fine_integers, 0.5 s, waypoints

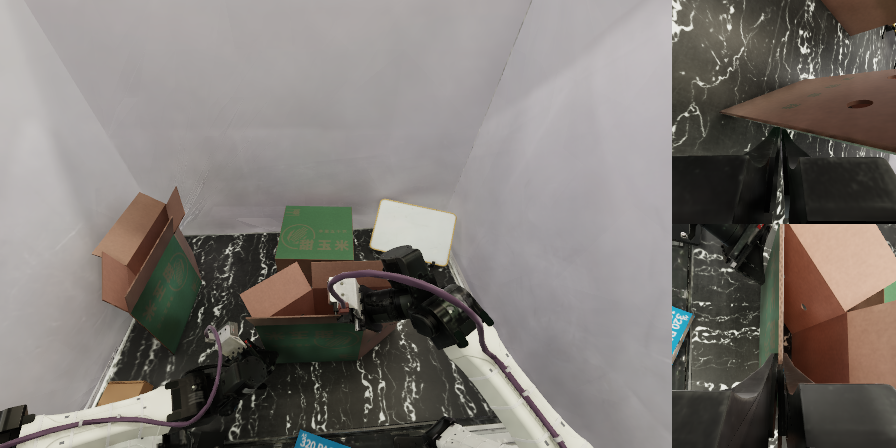R 193 -68 317, 10 84 -53, 96 5 26, 2. L 192 107 105, 83 -17 -54, 27 -72 63, 0. Camera -78 -56 867, 71 0 -71, 2 -100 1
19305,-6762,31739,-14954,-18285,-11060,195,19212,10717,10549,22729,7714,11342,0

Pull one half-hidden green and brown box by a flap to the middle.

19274,-6693,31785,-14886,-18308,-11103,2030,18387,10927,10666,22741,7672,11453,0
